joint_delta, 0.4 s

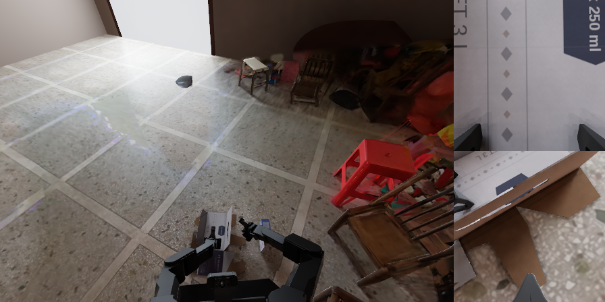R joints -47 36 84 -74 -58 6 24, 481 -132 169, 39 47 -79, 76 -65 -1, 0. L joints 38 -6 -85 44 75 31 -23, 476 70 25, 42 -5 -91, -15 -99 -1, 69. Camera -48 -16 1464, 70 -3 -71, -5 -100 -1

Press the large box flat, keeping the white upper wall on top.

R499497499499500499501500 L491505499488500499498501
